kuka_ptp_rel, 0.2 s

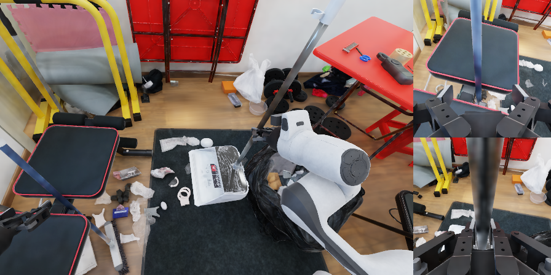R joints 34 -28 -9 -110 -23 130 -22, 521 -85 701, 77 10 -63, 14 -99 1, 18. L joints 23 -30 26 -116 -29 116 4, 376 585 619, 76 -7 -65, 4 -99 16, 85. Camera 153 220 1197, 57 -20 -80, -17 -98 12

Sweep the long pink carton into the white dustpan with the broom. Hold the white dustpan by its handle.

R: PTP_REL {A1 -0.85, A2 -1.83, A3 0.57, A4 -5.17, A5 -1.52, A6 3.16, A7 2.17}
R: GRIP(0.4)
L: PTP_REL {A1 -0.03, A2 -0.05, A3 0.02, A4 -0.03, A5 0.00, A6 -0.02, A7 0.00}
